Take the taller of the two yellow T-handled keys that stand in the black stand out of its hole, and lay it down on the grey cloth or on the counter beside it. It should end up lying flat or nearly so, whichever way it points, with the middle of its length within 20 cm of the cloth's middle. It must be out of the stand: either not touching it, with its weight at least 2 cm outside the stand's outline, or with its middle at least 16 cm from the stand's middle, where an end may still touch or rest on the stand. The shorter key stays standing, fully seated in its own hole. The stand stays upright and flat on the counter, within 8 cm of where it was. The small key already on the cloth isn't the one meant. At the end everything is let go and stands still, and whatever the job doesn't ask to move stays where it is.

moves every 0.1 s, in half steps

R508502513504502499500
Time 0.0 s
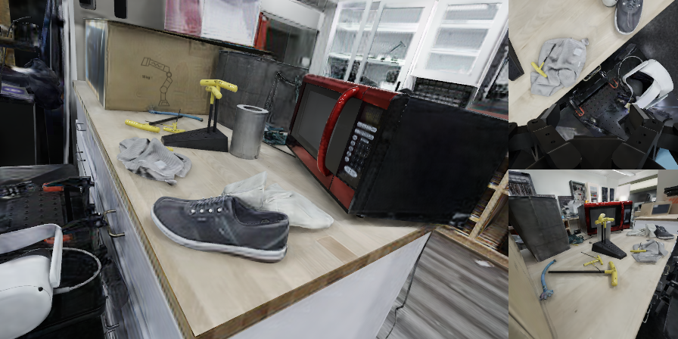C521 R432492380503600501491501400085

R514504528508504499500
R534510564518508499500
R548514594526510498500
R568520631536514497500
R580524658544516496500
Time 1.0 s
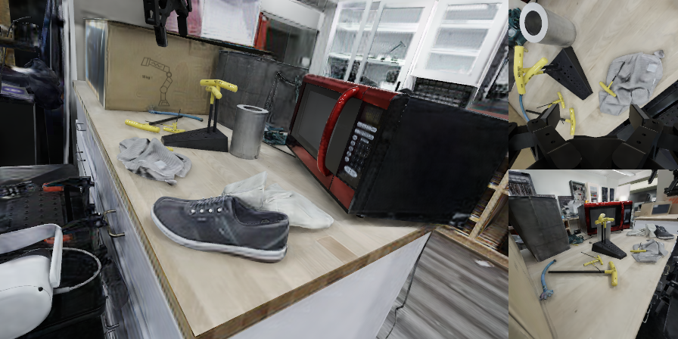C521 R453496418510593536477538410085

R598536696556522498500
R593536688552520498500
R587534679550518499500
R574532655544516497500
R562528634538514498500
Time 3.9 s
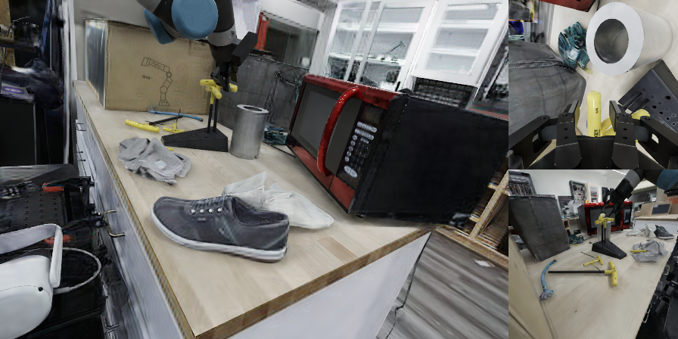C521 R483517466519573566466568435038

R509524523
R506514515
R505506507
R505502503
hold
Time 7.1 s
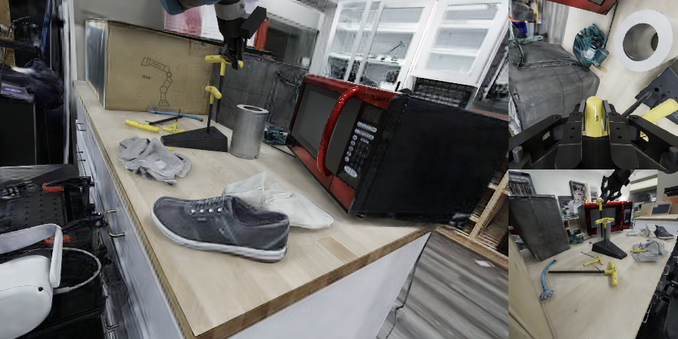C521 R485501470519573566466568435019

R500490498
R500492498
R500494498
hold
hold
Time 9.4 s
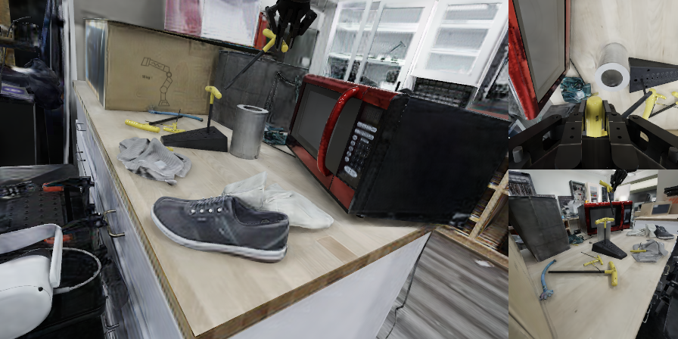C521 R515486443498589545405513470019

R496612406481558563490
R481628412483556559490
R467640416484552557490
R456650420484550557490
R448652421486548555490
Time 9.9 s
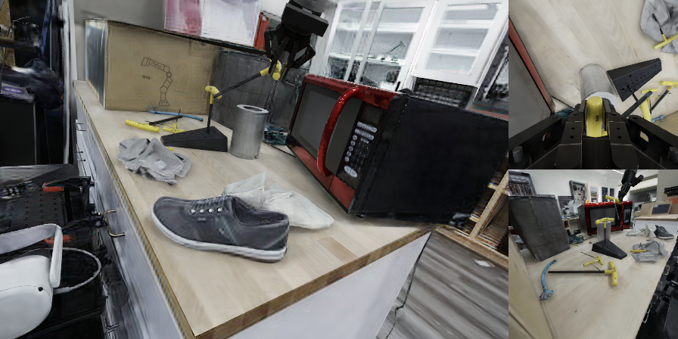C521 R512504429483590540402482499019

R440650424486548553490
R434648425486548553490
R430646425485548551490
R426646426485548551490
R424644426485546551490
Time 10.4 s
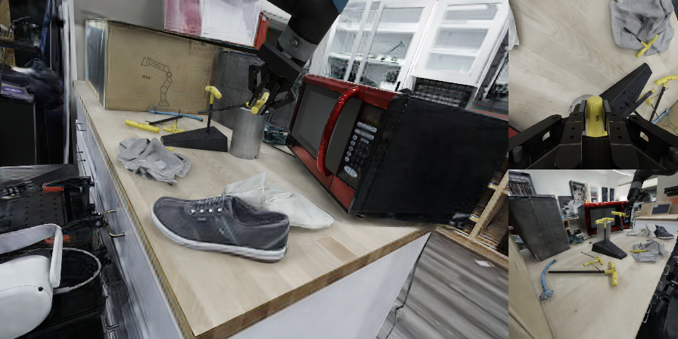C521 R503526418469586540413457524019

R421642429485546551490
R421638431487546550490
R419634433487544548490
R431628446490538542490
R441624456491530534490
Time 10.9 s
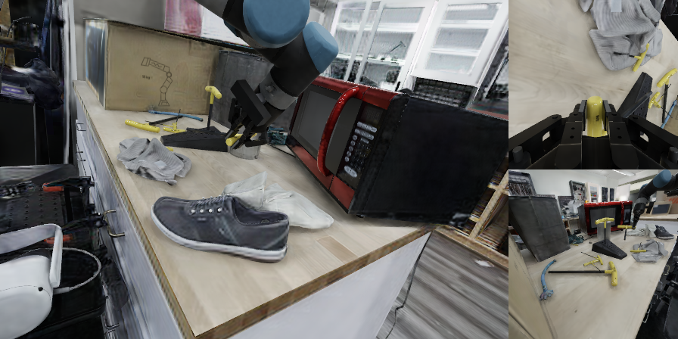C521 R492546408458580543434441546019

R457610470493520523490
R471600482496514517490
R482582489498508510490
R487568496499504506490
R491550497
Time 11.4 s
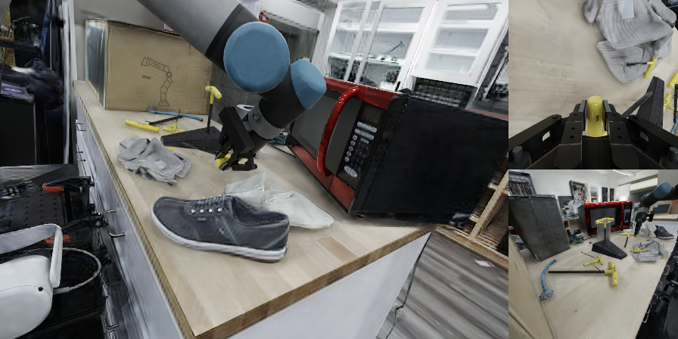C521 R488559405455578544442437551019

R494536499
R494524499
R494518499
R494512499
R496508501
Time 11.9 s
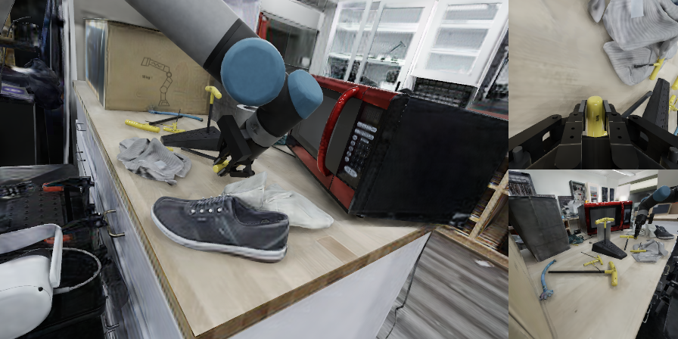C521 R488562405454577544442436551019

hold
hold
hold
R500496500
R500496500
R500496500
R502496500
R502496500
R502496500
R502496500
R502496500
R502496500
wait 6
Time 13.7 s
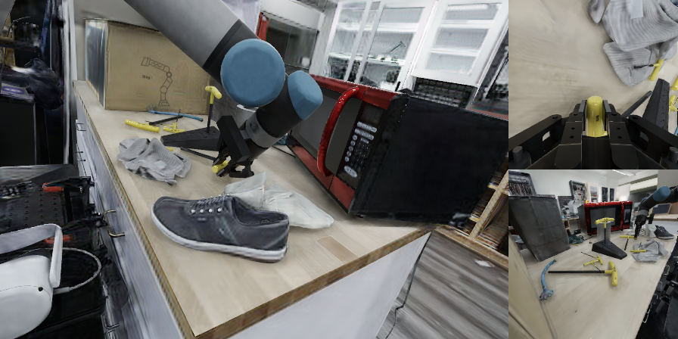C521 R488562405454577544443436552019

R500498500500500500540
R500494500500500500540
R504482497500500500540
R509470493500500500540
R512448488500500500540
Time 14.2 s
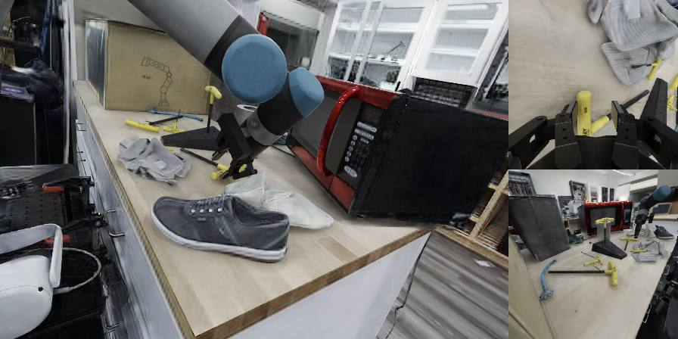C521 R488560404454577544443436551049

R518428483500500500540
R519400481500500500529
R523378478500500500526
R521376479500500500517
R519380479
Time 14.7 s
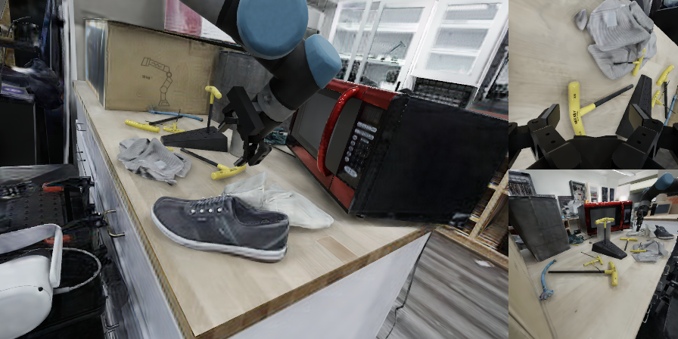C521 R491546402454577544442436551085

R516402484
R510424486
R507450491
R503470493
R501484496
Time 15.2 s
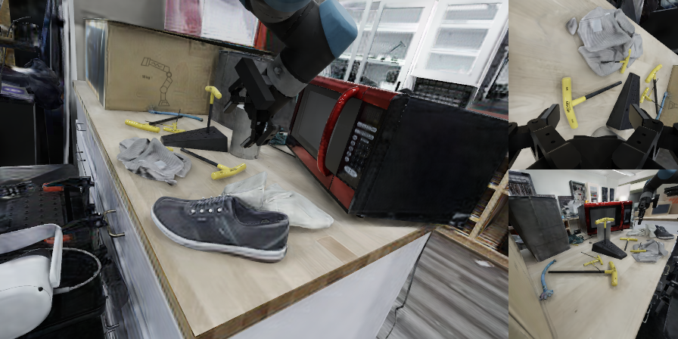C521 R493535400454577544442436551085

R502494498
hold
hold
hold
hold
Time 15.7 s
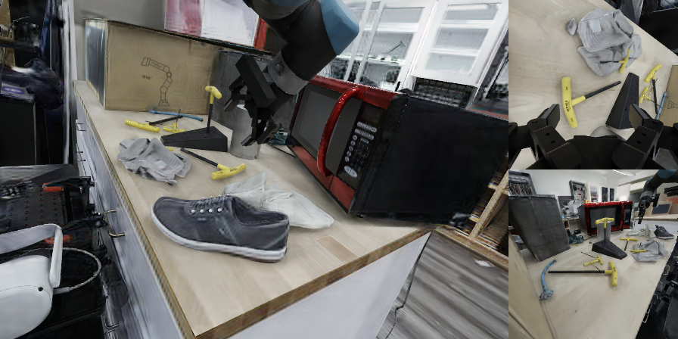C521 R493534400454577544442436551085

hold
hold
hold
hold
hold
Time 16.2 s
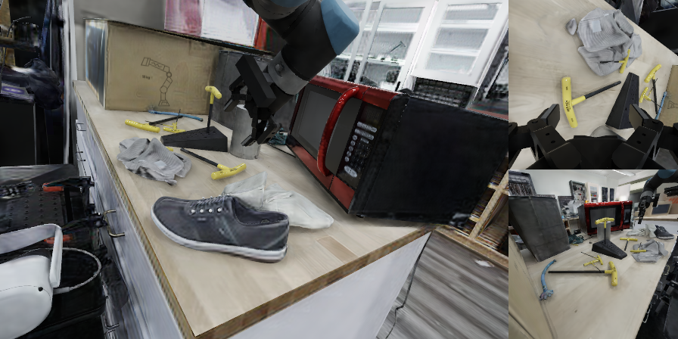C521 R493534400454577544442437551085

hold
hold
hold
hold
hold
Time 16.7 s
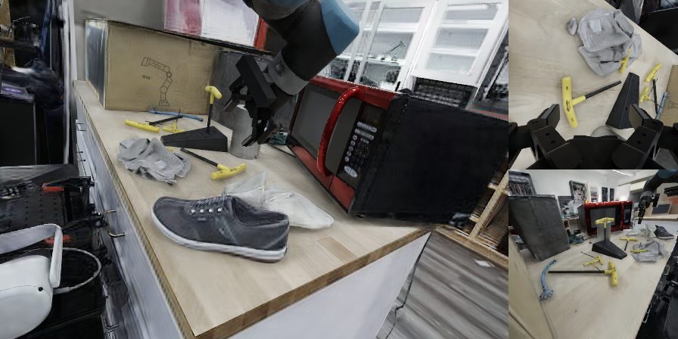C521 R493534400454577544442437551085

done
